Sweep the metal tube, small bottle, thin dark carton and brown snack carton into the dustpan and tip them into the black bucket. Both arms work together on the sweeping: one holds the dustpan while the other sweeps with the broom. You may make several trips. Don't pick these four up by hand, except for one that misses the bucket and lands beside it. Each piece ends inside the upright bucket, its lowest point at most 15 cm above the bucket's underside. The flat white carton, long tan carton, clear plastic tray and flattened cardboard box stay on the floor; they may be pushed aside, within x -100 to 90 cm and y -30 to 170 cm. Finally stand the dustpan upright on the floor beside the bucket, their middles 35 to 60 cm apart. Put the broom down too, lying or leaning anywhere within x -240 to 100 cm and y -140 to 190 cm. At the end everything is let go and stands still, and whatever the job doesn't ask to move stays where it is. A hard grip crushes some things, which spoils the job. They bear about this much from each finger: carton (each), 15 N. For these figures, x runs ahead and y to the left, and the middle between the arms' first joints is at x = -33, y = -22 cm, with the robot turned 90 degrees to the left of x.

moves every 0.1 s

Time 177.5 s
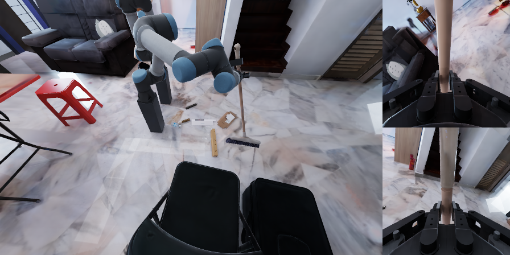C553 R566592413549533581585462463018 L355602724476544587581558493016

L645526499494544487490
L608520495495532490490
L631522480493540488490
L600517481494530491490
L623520465492539489490
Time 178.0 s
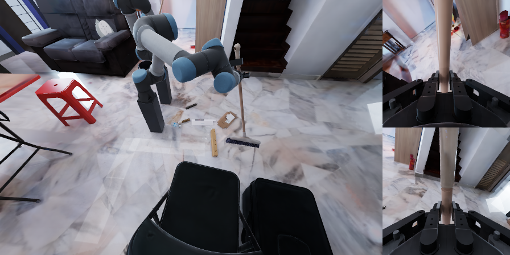C553 R566592413549533581585462463018 L392608722516549586578547459016

L637521447491544487490
L612517453492537489490
L616516439491540488490
L606514431490539489490
L595512429490537489490
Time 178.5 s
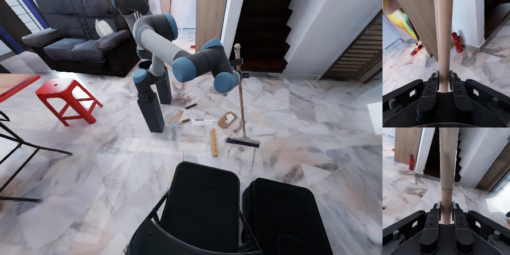C553 R566592413549533581585462463018 L428612708554550567559535427016

L575510439491530491490
L550507456493521494490
L529505473495512497490
L515504485497506499490
L507503492498503500490
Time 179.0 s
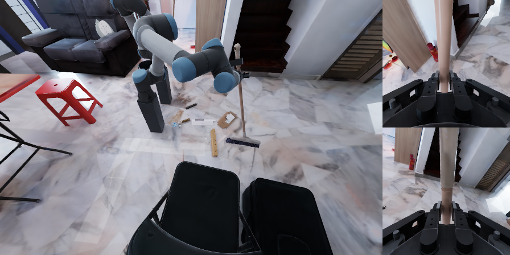C553 R566592413549533581585462463018 L443614695570550552544527414016

L503503496
L502503498
L501502499
hold
hold
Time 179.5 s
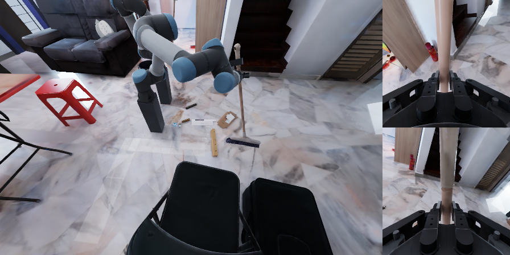C553 R566592413549533581585462463018 L443614694570551550543526414016

hold
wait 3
L505500501500502500490
L520503503499507501490
L543508504499515503490
L572514504497525506490
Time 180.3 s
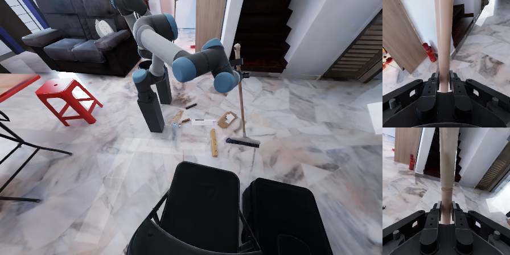C553 R566592413549533581585462463018 L448615695572552546538526411016

L603523500497536508490
L632533491496546510490
L610528490497538508490
L628537477496545508490
L595529479497533505490
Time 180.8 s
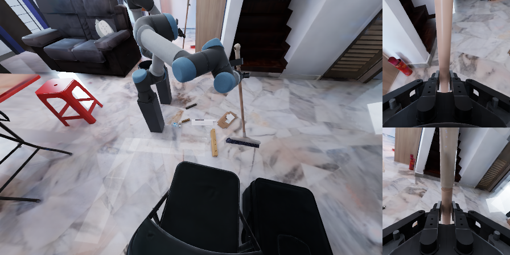C553 R566592413549533581585462463018 L481623693579559513498524403016

L617540463496541505490
L638553442495549505490
L615546449496541504490
L585536458497531503490
L595546440496536502490
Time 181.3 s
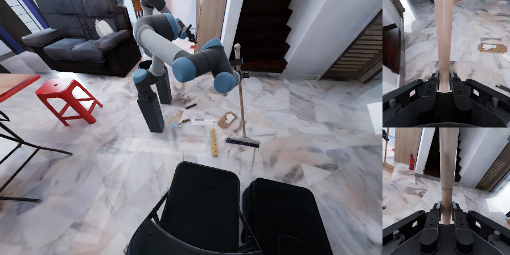C553 R566592413549533581585462463018 L514635681575563478458519411016

L611561415494544502490
L595554424494538501490
L572542439495529501490
L577553420494533500490
L585566395492539500490
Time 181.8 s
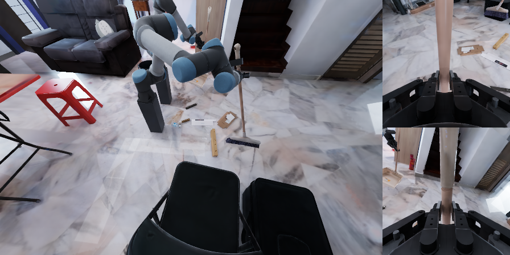C553 R566592413549533581585462463018 L541649660561561450429514431016

L572558408494534500490
L575570386492539499490
L552553414494528499490
L551561399492531499490
L545566390491532499490
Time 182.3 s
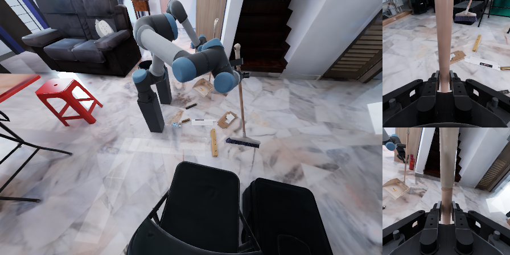C553 R566592413549533581585462463018 L561667631539557428409511460016

L534554411492525500490
L529555409492525500490
L522549419493521500490
L515541433494517500490
L510530453496512500490
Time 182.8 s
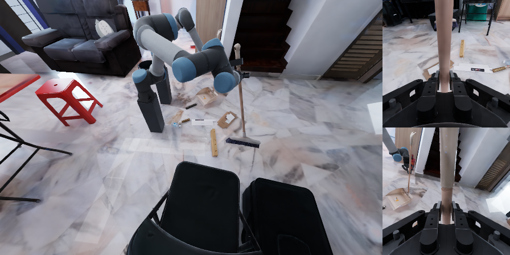C553 R566592413549533581585462463018 L570682605520550416402510482016

L505519471497507500490
L502511484499504500490
L501507492
L500505496
L500504498
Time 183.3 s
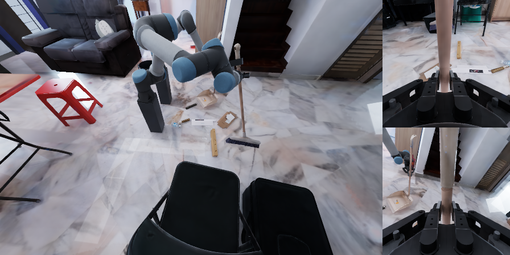C553 R566592413549533581585462463018 L571685600517549414401510487016

L499503499
L499502499
hold
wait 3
R497502502499499500490
R488508506498494501490
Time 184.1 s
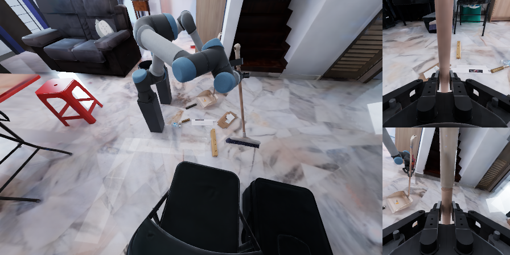C553 R566592413549533581585462464018 L571686600516549414401510487016

R473515512495487502490
R455521519493478504490
R436524524493469504490
R418523528493461504490
R404516528496454503490
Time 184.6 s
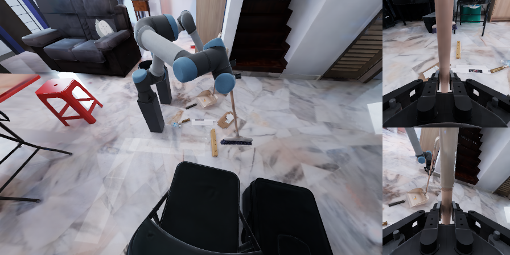C553 R551598418528540587592463487018 L571686600516549414401509487016

R394507525500449501490
R391496520505447499490
R394487513509449497490
R403480506512453497490
R418477501513460497490
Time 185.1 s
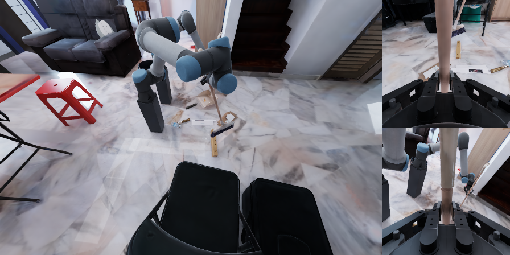C553 R520597423481536591586462533018 L571686600516549414401509487016

R439480498512470497490
R461485498508480498490
R478491499505488499490
R489495499503494499490
R495497500502497500490
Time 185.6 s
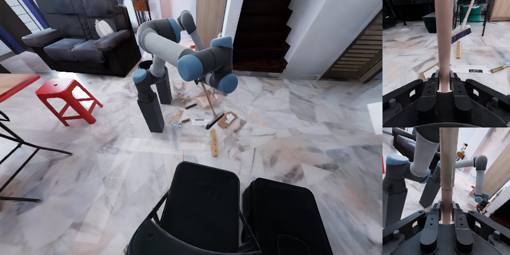C553 R508593423463530588577457547018 L571686600516549414401509487016

R498499500
hold
hold
hold
hold
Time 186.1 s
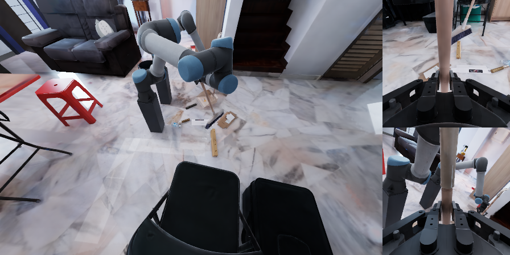C553 R508593423462529588576456547018 L571686600516549414401510487016

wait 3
R498501501499499500490
R492505502499494499490
R484512503498488498490
R474519504497480497490
R464526504496471496490
R456532502495463496490
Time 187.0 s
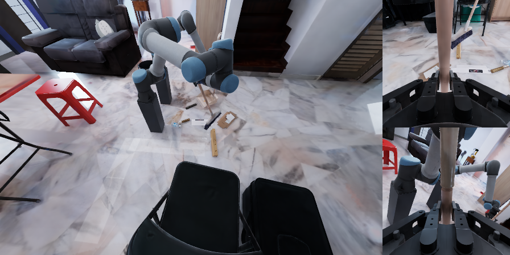C553 R503598423450531581568456559017 L571686600516549414401510487016

R450537497494456496490
R448540491494451496490
R449541484494446496490
R453541477494443497490
R459538471494442499490
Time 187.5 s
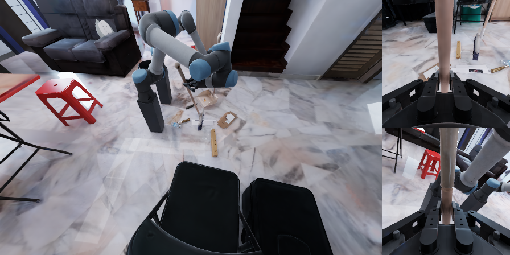C553 R488610420418538544527458587017 L571686600516549414401510487016

R467534467494441501490
R476529465494443502490
R485524466494445504490
R493518468494449505490
R499513472494454505490
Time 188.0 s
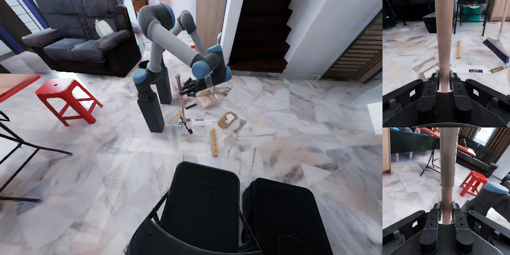C553 R481619410407536489475463590017 L571686600516549414401510487016

R503508477494461505490
R505504482495468504490
R505502488496477503490
R503500493497485502490
R501499497498491501490
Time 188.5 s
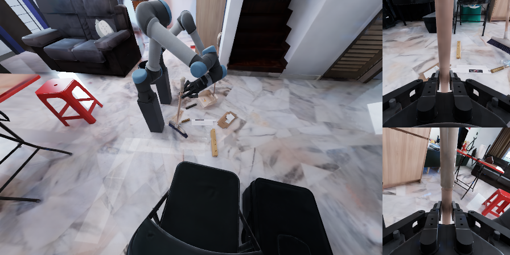C553 R483621405414532460450466579017 L571686600516549414401510487016

R500499499499496501490
hold
hold
hold
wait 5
R500501500
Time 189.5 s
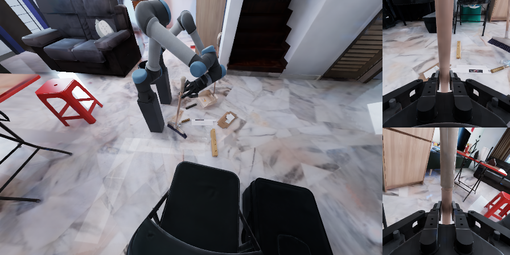C553 R482621405415531457448466578017 L571686600516549414401510487016

R500502499
R500503499
R501504499
R501505499
R501506499
R501506499
R501507499
R501507499
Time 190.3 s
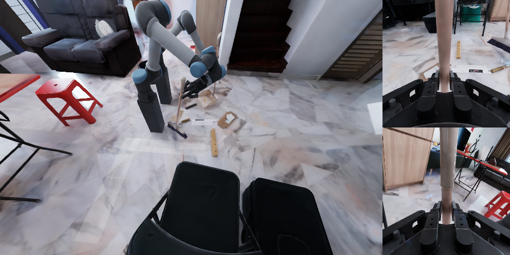C553 R483621405415531457448466578017 L571686600516549414401510487016

R501507499
R501507499
R501507499
R501508499
R501508499
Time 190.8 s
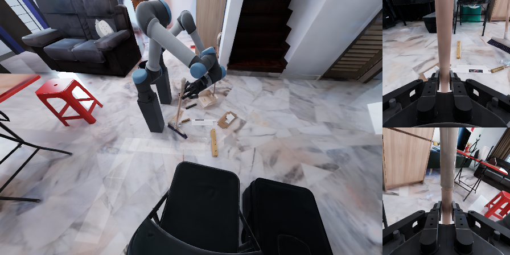C553 R483623405415531457448466578017 L571686600516549414401510487016

R500507499
R500507499
R500507499
R501507499
R501507498
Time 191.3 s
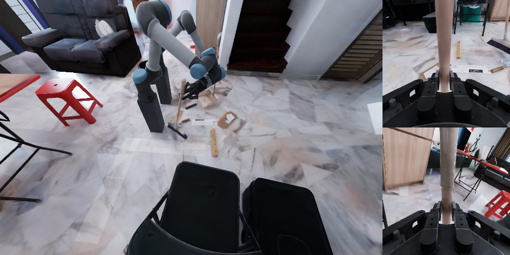C553 R483624405415531457448466578017 L571686600516549414401510487016

R501507498
R501507498501500501490
R501507498
R501507498
R501506499
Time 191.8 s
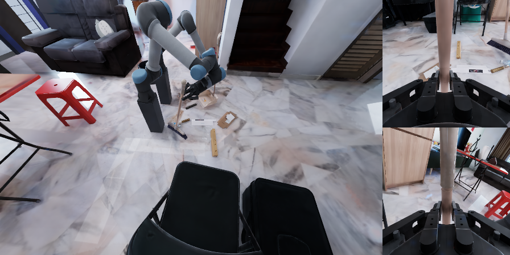C553 R483625405415531457448466578017 L571686600516549414401510487016

R500506499
R500507499
R500507498
R501507498
R501507498
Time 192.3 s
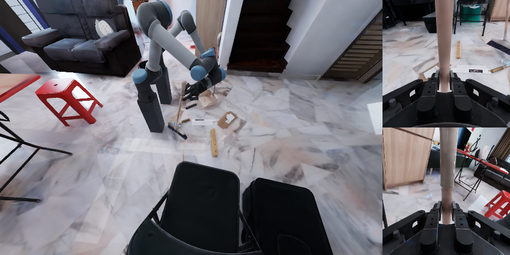C553 R483626405415531457448466578017 L571686600516549414401510487016

R501507498
R501508498
R500508498
R500507498
R500507499
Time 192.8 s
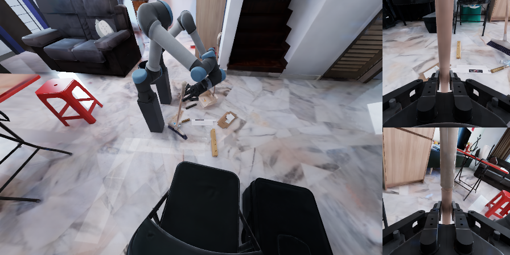C553 R483627404415531457448466578017 L571686600516549414401510487016

R500506498501500501490
R500507498
R501507498
R501507498
R501507498
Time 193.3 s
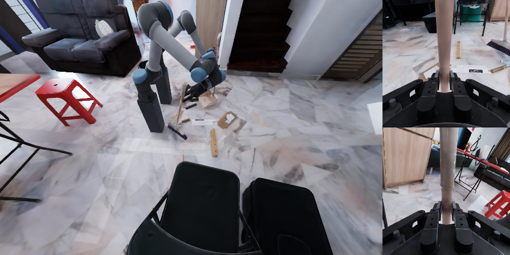C553 R483628404415531457448465578017 L571686600516549414401510487016

R500507498
R500507498
R500507499
R500507498
R500507498
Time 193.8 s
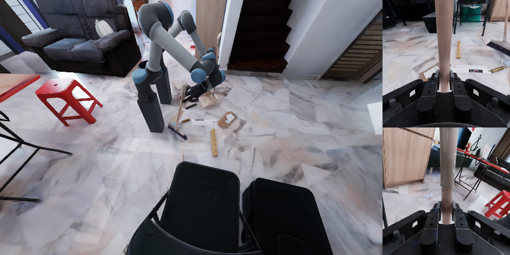C553 R484629404415531457448465578017 L571686600516549414401510487016

R501507498
R501507498
R501507498501500501490
R500507498
R500507498
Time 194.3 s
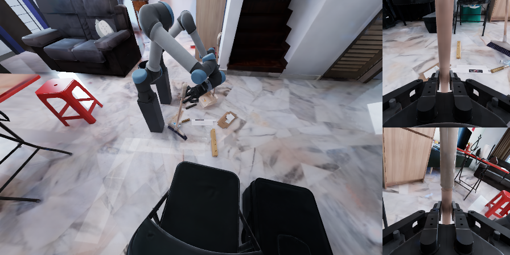C553 R484630404415531457448465578017 L571686600516549414401510487016

R500507498
R500507498
R500507498
R500507498
R500507498
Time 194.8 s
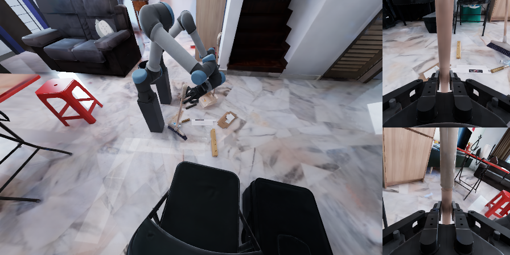C553 R484631404415531457448464578017 L571686600516549414401510487016

R500507498
R501507498
R501507498500500502490
R501507498
R501507498
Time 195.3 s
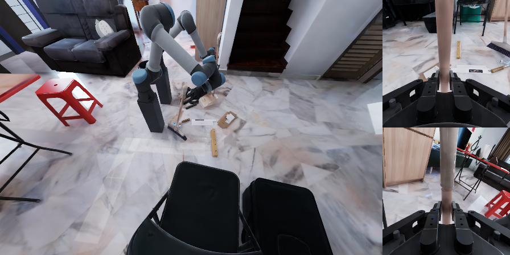C553 R484633404415530457449464578017 L571686600516549414401510487016

R501506498
R501505498
R501505498
R501506498
R502506498
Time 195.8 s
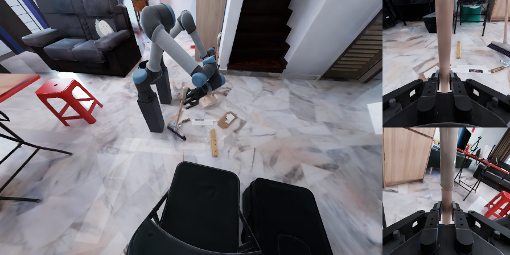C553 R484634404414529457449464578017 L571686600516549414401510487016

R501507498
R501507498
R501507498
R501507499
R501506499
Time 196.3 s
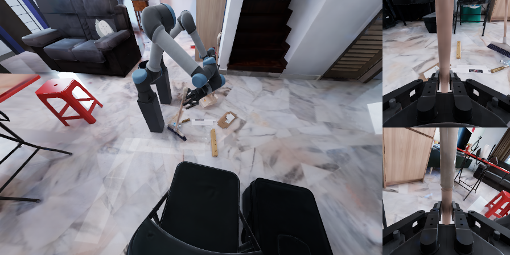C553 R484635404414529457449464578017 L571686600516549414401510487016

R501506499
R501506499
R500507499
R500507499
R500508499501500501490
